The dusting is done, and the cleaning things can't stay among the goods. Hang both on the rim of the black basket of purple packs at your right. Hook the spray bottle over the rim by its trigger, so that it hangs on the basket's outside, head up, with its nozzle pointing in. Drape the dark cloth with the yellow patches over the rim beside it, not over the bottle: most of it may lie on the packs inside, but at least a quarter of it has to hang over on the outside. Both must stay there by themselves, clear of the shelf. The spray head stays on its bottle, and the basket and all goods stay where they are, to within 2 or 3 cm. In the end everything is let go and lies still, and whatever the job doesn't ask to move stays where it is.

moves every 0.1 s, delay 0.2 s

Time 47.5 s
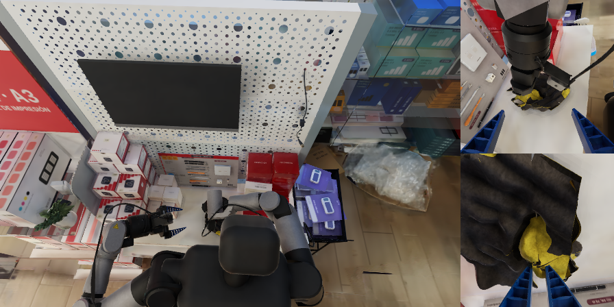C557 R479821367493596528401490509014e542726334 L449771338581549533525522406076e390738250

R500508498e501511497
R499508497
R499507498
R500505498
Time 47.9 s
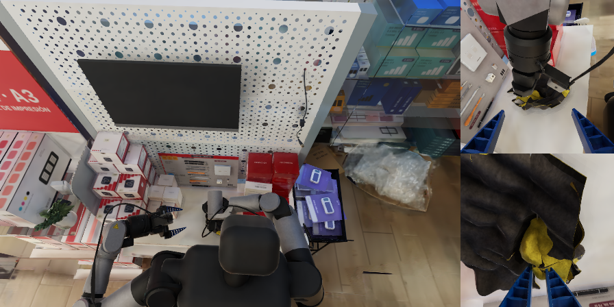C557 R479823368493596529401490509014e542728333 L449771338581549533525522406076e390738250

R500503498
R500502498
R500502498
R500502498
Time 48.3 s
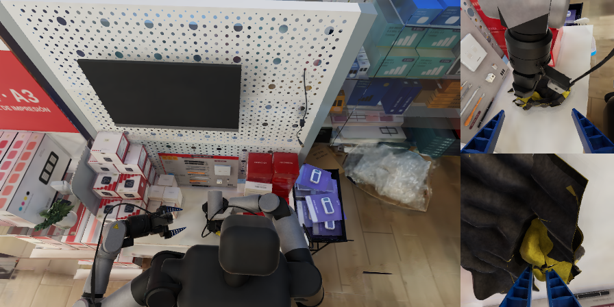C557 R479824368493596529401490509014e542729333 L449771338581549533525522406076e390738250

R500502498
R500501498
hold
hold
hold
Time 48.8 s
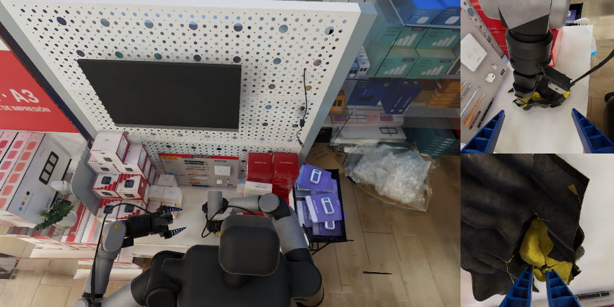C557 R479824367493596528401490508014e542729333 L449771338581549533525522406076e390738250

hold
hold
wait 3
R500500500500500500540
R500500501500500500540
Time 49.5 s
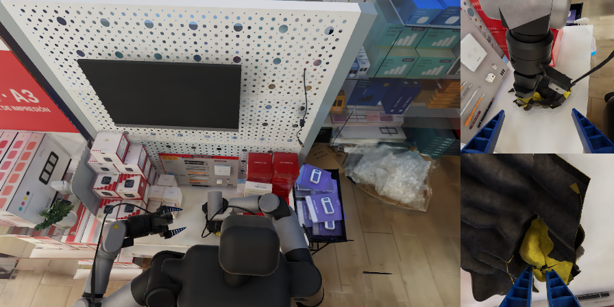C557 R479824367493596528401490508014e542729333 L449771338581549533525522406076e390738250

R500500501500500500539
R500500501500500500518
R499500500500500500506
hold
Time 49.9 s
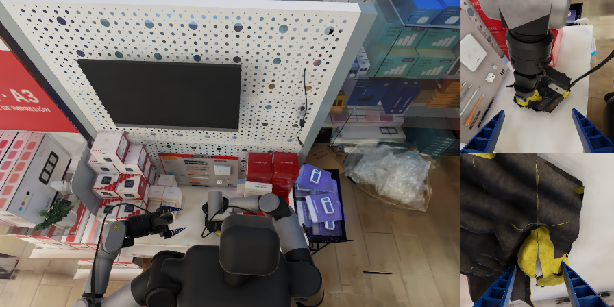C557 R479824367493596528401491508056e541729333 L449771338581549533525522406076e390738250

hold
hold
hold
R499491500
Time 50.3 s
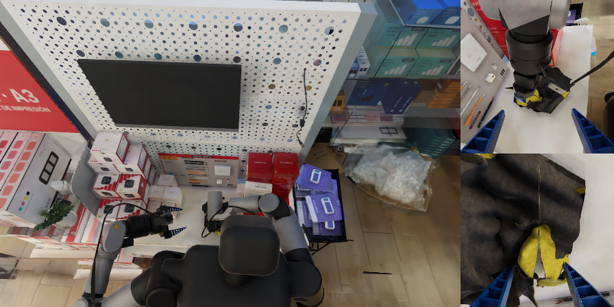C557 R479825367493596528401491509058e541728333 L449771338581549533525522406076e390738250

R498482500
R495477502498499500500
R493477502496497499500
R491479502494495498500
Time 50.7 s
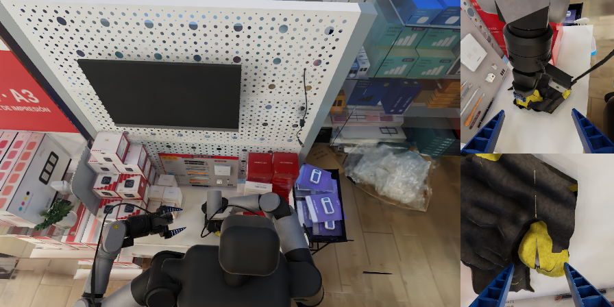C557 R478819366494597525401492507059e540726333 L449771338581549533525522406076e390738250

R489480501491494497500
R492487502495497498500
R496494504
R499498502
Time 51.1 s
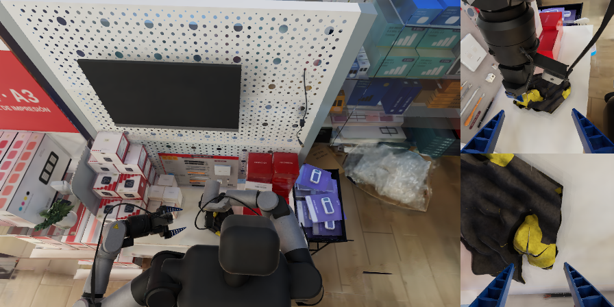C557 R475813366495599516400495501059e538723333 L449771338581549533525522406076e390738250

R500498502
R500498502
R500498502
R500499502
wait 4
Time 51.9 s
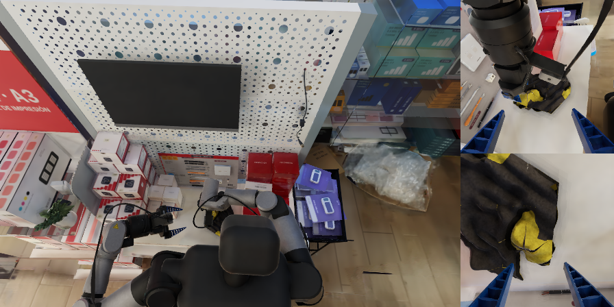C557 R475813366496599516400495501059e537724333 L449771338581549533525522406076e390738250

R507511504498502500500
R515522508496503500500
R513527504496503500500
R505526499
R500520496
R501515497
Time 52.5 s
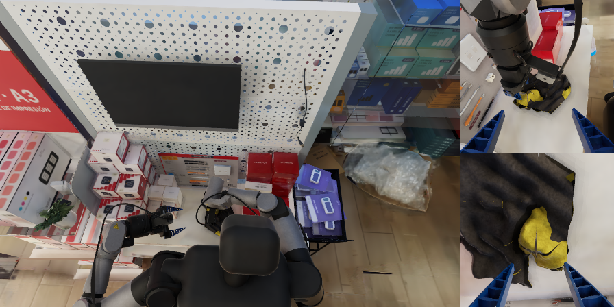C557 R478821369496599513400495505059e537727332 L449771338581549533525522406076e390738250

R501509498
R500505498
R500502498500500500460
R500502498500500500460
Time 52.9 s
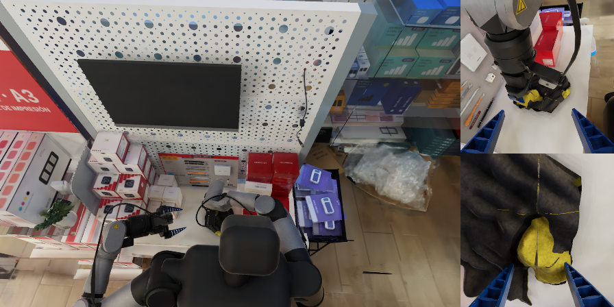C557 R478825368496599513400495505059e536730331 L449771338581549533525522406076e390738250

R501502499500500500460
R501502499499500500473
R501501499499500500486
R500501499500500500486
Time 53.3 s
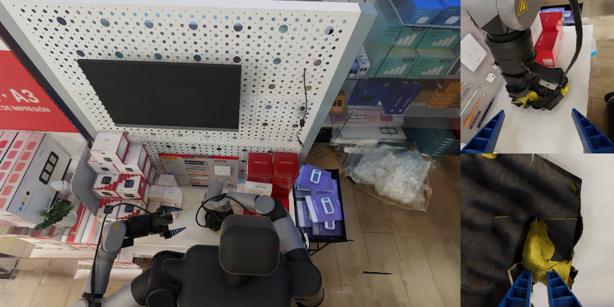C557 R478825368496599513400495504015e536730331 L449771338581549533525522406076e390738250

R500501499500500500486
R500487499
R500474499
R500463502497502501490
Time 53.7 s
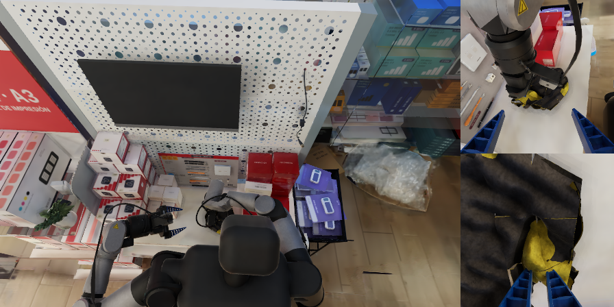C557 R479824367496599512400495505014e537729331 L449771338581549533525522406076e390738250

R501460503495503501490
R503458501493505501490
R503456497492506501490
R507454490492509502490
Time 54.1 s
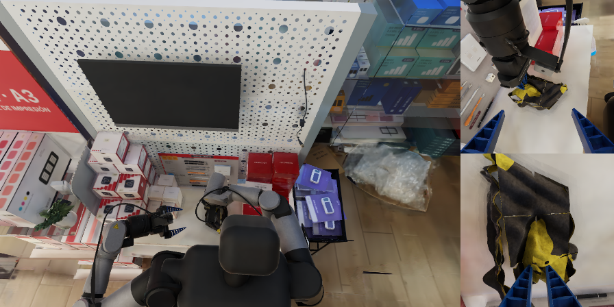C557 R480808366496600502401495511014e541721334 L449771338581549533525522406076e390738250

R510452483492510502490
R507470490496505501490e514476505
R500488500e503485502
R501497504
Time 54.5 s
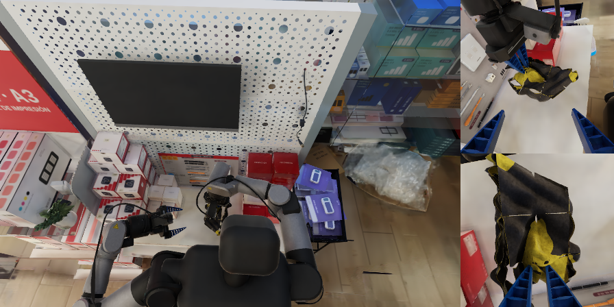C557 R483794360493600493403495522014e545715336 L449771338581549533525522406076e390738250

R500498502
R500498502
R499498502
R499498502
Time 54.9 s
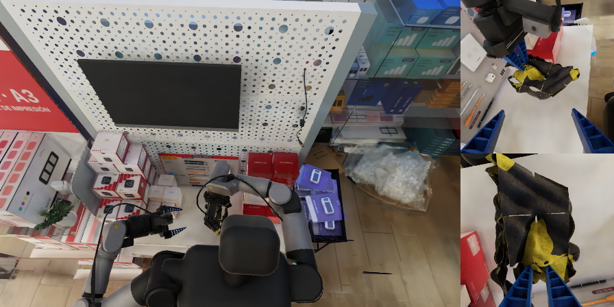C557 R483794361494600494402495521014e546713336 L449771338581549533525522406076e390738250

hold
hold
hold
R504495486500505500490
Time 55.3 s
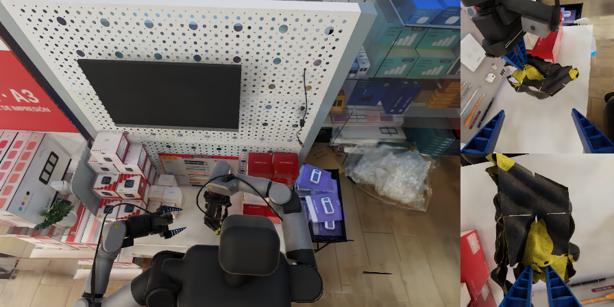C557 R483794361494600494402495521014e547712337 L449771338581549533525522406076e390738250

R509490473499509500490
R513488467499509500490
R508492481499505500490e513481501
R509493481499505500490e511478500
R514490477500509499490
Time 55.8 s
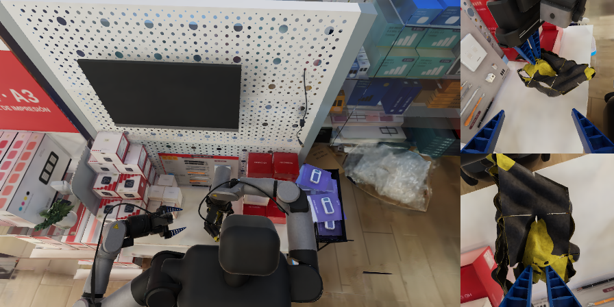C557 R486790350492599493406495533014e554708337 L449771338581549533525522406076e390738250

R516488468499510499490
R510493481500505500490
R514494483500506500490
R521493479499511500490e520483497
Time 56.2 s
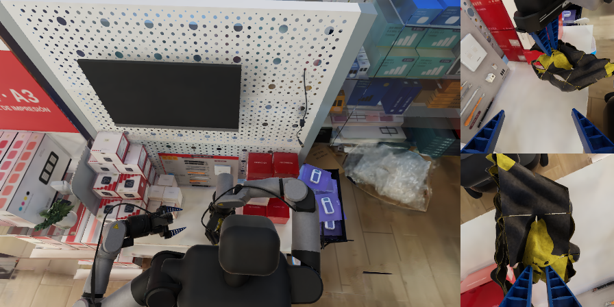C557 R490787341492600494410496544014e559701337 L449771338581549533525522406076e390738250

R524491475498511500490e523481496
R529493480499512499490
R532494482499514499490
R525496488500510500490
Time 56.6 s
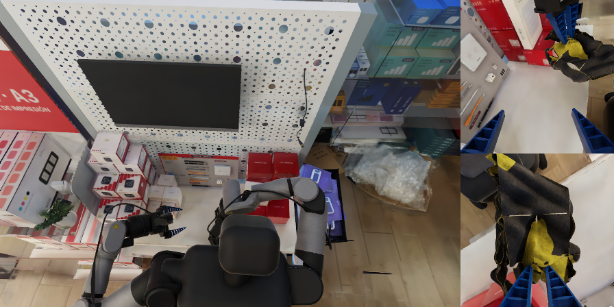C557 R500783331491599493421497561014e569695335 L449771338581549533525522406076e390738250

R526498492500510500490
R533499493499513500490
R531499494499511500490
R532501496499511499490
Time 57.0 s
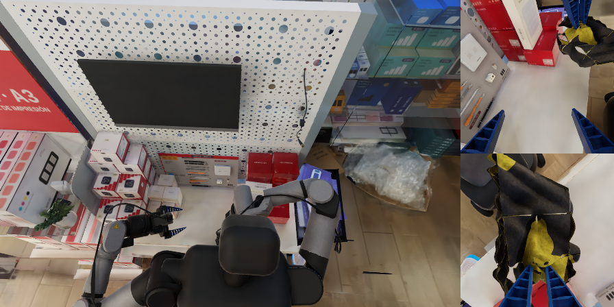C557 R510782328490599495431497572014e578692332 L449771338581549533525522406076e390738250

R535501497499512499490
R536502498499512500490e537506484
R535502498499513500490e538507481
R536502497498513500490
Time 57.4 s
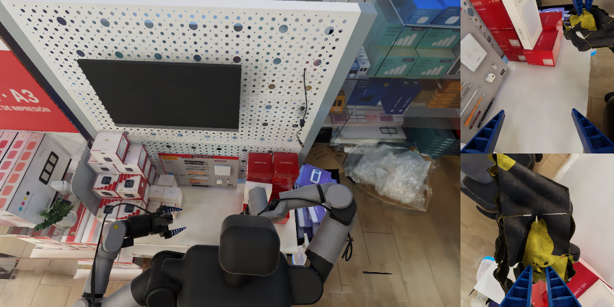C557 R525782326490599496445498583014e593691324 L449771338581549533525522406076e390738250

R535502497498512500490
R536503497499513500490
R537503497499514500490
R535503497499513500490
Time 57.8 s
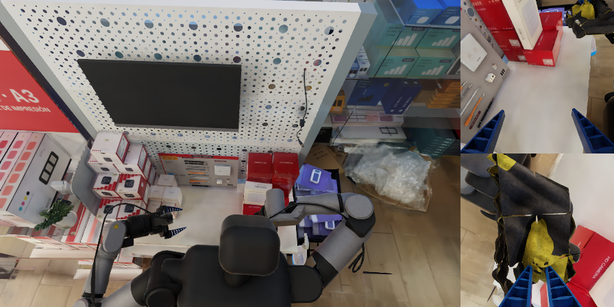C557 R539783326489599497460498592014e606692314 L449771338581549533525522406076e390738250

R535504498499511499490
R537504498499511499490
R536504498499511499490
R536505497499508498490e519504468
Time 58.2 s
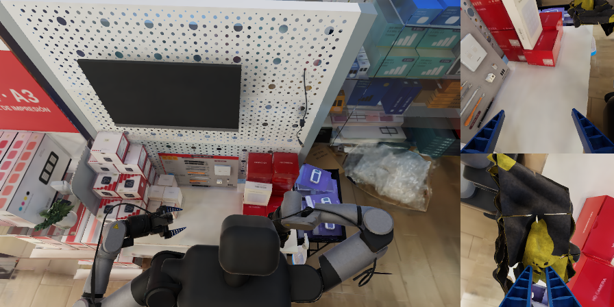C557 R551783325489599498473499596014e615692303 L449771338581549533525522406076e390738250

R537505498500505498490e516504469
R538505498500505498490
R523504498500504498490
R523505498500504498490
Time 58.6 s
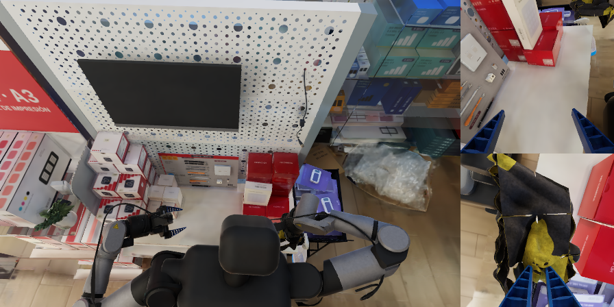C557 R566785325492600500482499598014e621692290 L449771338581549533525522406076e390738250

R531505498500503498490
R539506498500505497490
R524504498500504498490
R523505498500504498490
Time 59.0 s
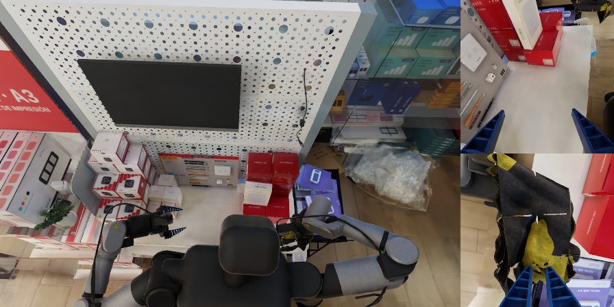C557 R577786324494600501485498599014e623691282 L449771338581549533525522406076e390738250

R530506499500504498490
R538508499500505498490
R524505498500504499490
R524505498500504498490
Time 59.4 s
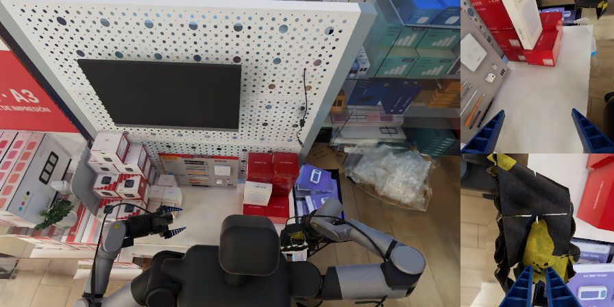C557 R588788324497600502489498599014e624690275 L449771338581549533525522406076e390738250

R531506499500503498490
R539508498500505497490
R524505497499504498490
R523505498500503498490
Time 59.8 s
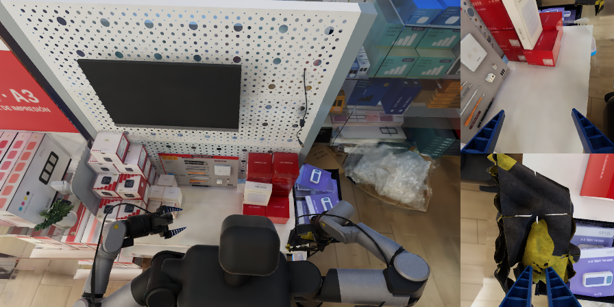C557 R600791324500600503494497600014e624689270 L449771338581549533525522406076e390738250

R530506499500504498490
R538507498500505497490
R523505498500504499490
R523505497500504499490
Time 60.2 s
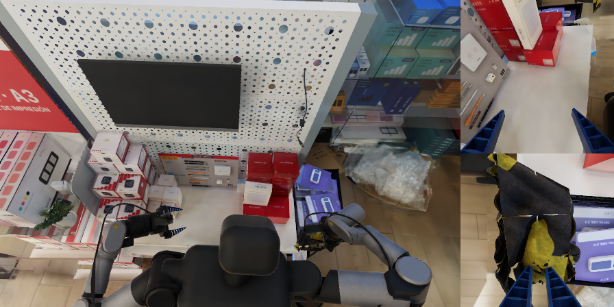C557 R610792324503600504497496600014e624689267 L449771338581549533525522406076e390738250

R531507498500504498490
R539508497500505497490
R523505497500503498490e498495501
R521510497500504498490e499497504
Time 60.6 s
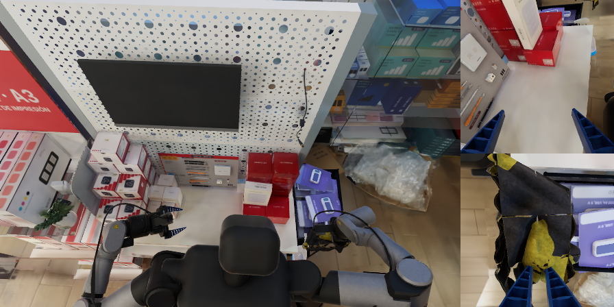C557 R622794324506600505502495600014e624689266 L449771338581549533525522406076e390738250

R527517496499504498490
R533520495499504497490
R527525495500503499490
R522531494
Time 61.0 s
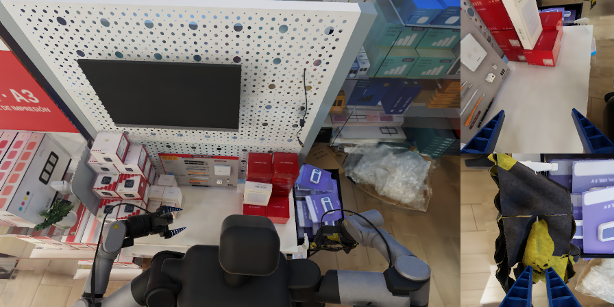C557 R632799324509599505506494600014e624689268 L449771338581549533525522406076e390738250

R519531493
R512521494
R507518495
R505518497
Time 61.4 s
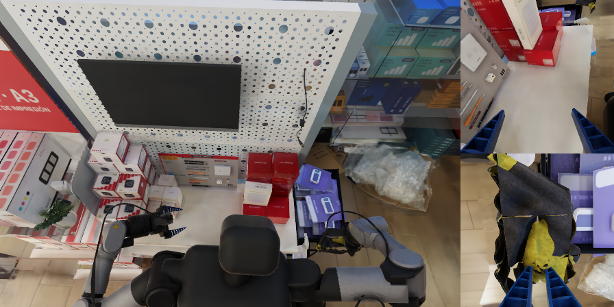C557 R639810323509599505507494600014e625693273 L449771338581549533525522406076e390738250

R505518495
R505515495
R504512496
R503510496
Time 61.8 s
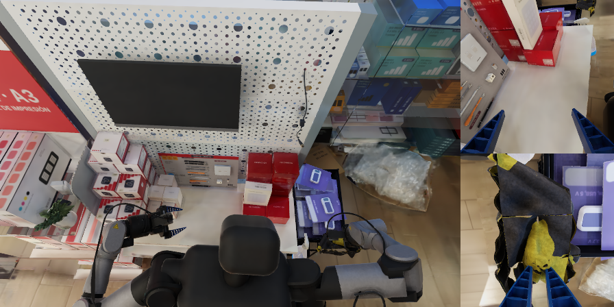C557 R641816323509599506507494600014e625695276 L449771338581549533525522406076e390738250

R502508497
R502507496
R502507497
R502507497
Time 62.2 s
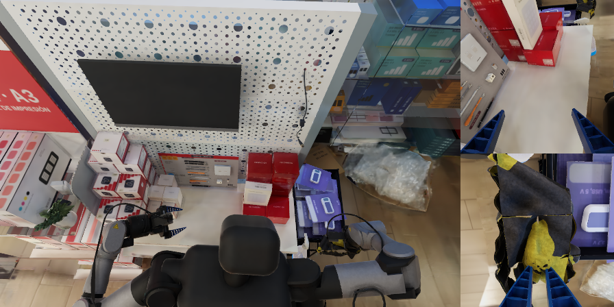C557 R642819323509599505507494600014e626697278 L449771338581549533525522406076e390738250

R501506497
R501505497
R501503497
R500502497
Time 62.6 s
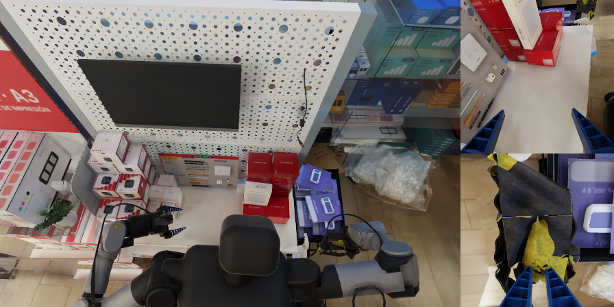C557 R642821322509599505507494600014e626698278 L449771338581549533525522406076e390738250

R500501497
R500501497
R500501497
R500501498
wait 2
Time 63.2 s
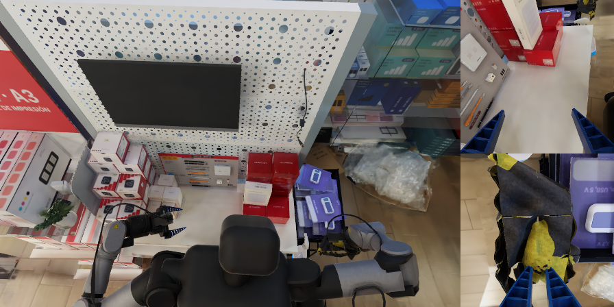C557 R643821322509599505507494600014e626699279 L449771338581549533525522406076e390738250

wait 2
R500503513
R500506523
R499506528
R500504524
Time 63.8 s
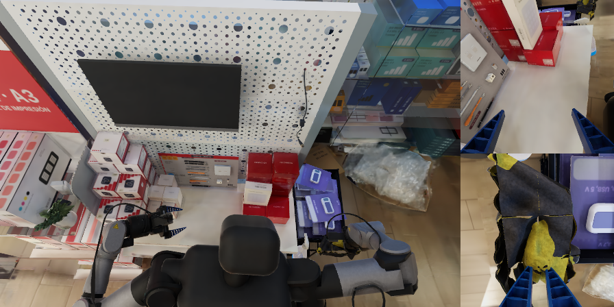C557 R643823326509600504508495600014e625701282 L449771338581549533525522406076e390738250

R500502518
R500504514
R500506510
R500506508
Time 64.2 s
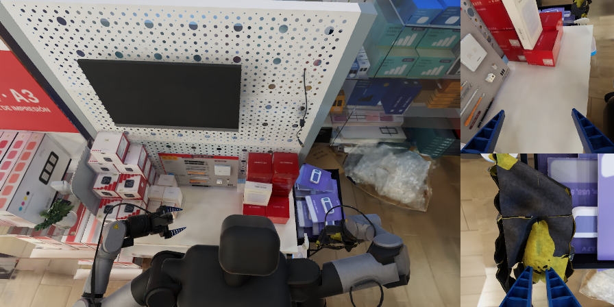C557 R643824332509599504507495600014e625704286 L449771338581549533525522406076e390738250

R500505506e500509501
R500504505e500508501
R500504503
R501504503
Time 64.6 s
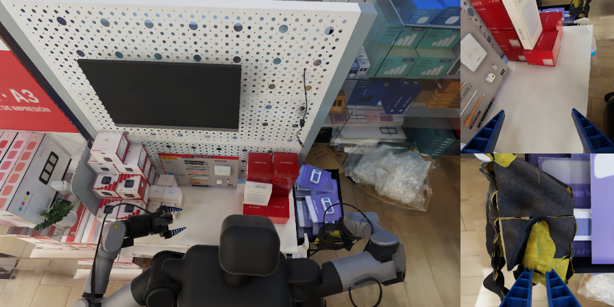C557 R643826335509599505507494600014e624707288 L449771338581549533525522406076e390738250

R500504504
R500503503
R500501502
hold
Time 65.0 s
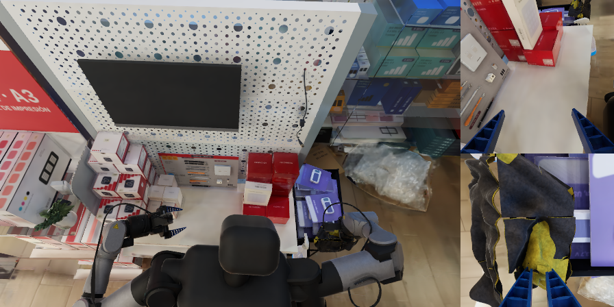C557 R643828336509599505507495600014e624709289 L449771338581549533525522406076e390738250

hold
hold
hold
hold
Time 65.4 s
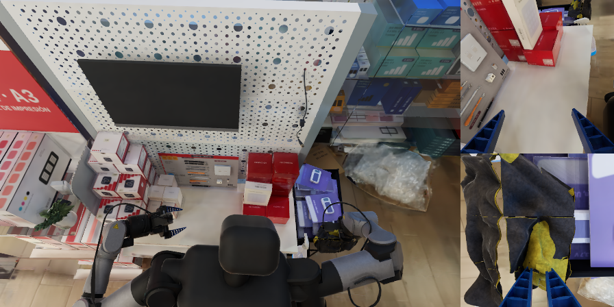C557 R643828336509599505507495600014e624709289 L449771338581549533525522406076e390738250

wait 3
R500500500500500500540
R500500500500500500540
R500500500500500500540
R500500500500500500521
R501501499499500499509
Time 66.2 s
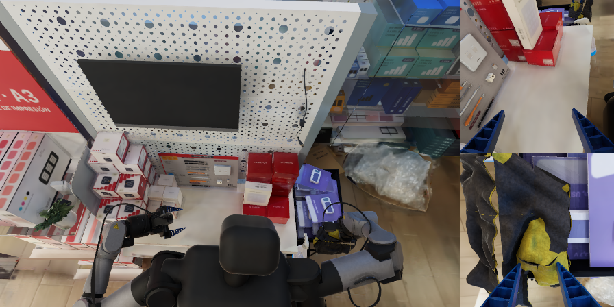C557 R643828336509599505507494600054e624709289 L449771338581549533525522406076e390738250

hold
hold
hold
hold
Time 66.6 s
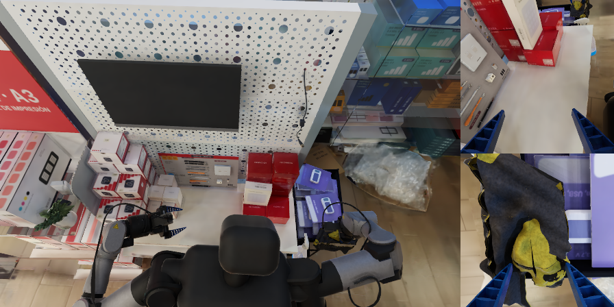C557 R643828336510599504507495600062e624709289 L449771338581549533525522406076e390738250

R500481501
R500463501
R501453503
R500453503
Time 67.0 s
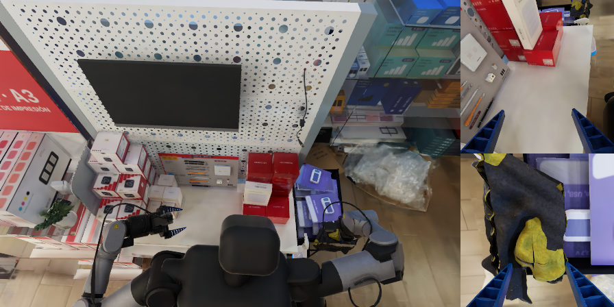C557 R643819335510599503507496600062e624704286 L449771338581549533525522406076e390738250

R500453503
R500453504
R499472503
R500490503
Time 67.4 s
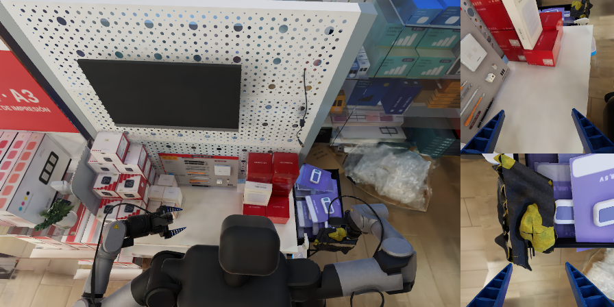C557 R643803335510599503507496600062e625697281 L449771338581549533525522406076e390738250

hold
hold
hold
hold
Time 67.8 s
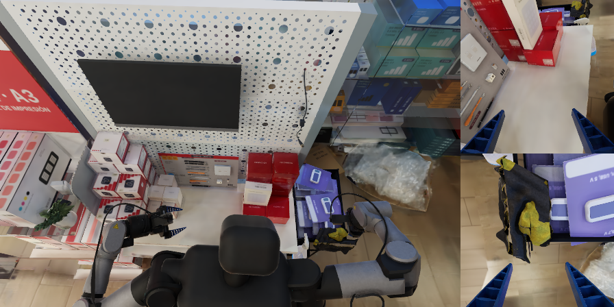C557 R643801336510599504507495600062e625695279 L449771338581549533525522406076e390738250

hold
hold
hold
hold
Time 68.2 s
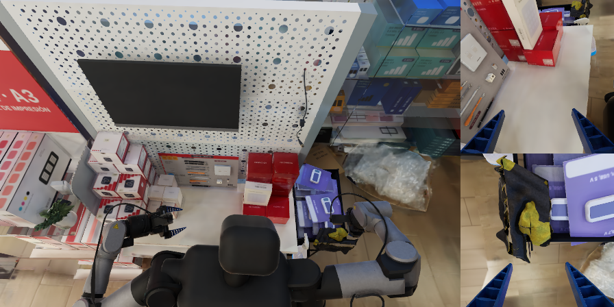C557 R643801336510599504507495600062e625695279 L449771338581549533525522406076e390738250

hold
hold
hold
hold
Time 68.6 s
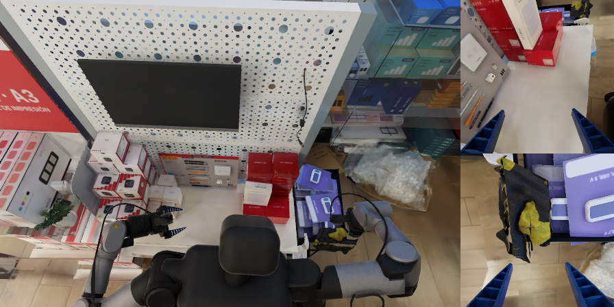C557 R643801336510599504507495600062e625695279 L449771338581549533525522406076e390738250

hold
hold
hold
hold
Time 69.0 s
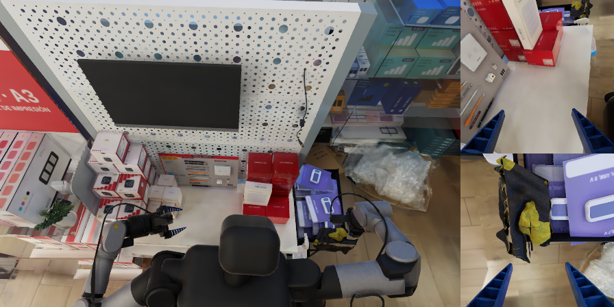C557 R643801336510599504507495600062e625695279 L449771338581549533525522406076e390738250

done
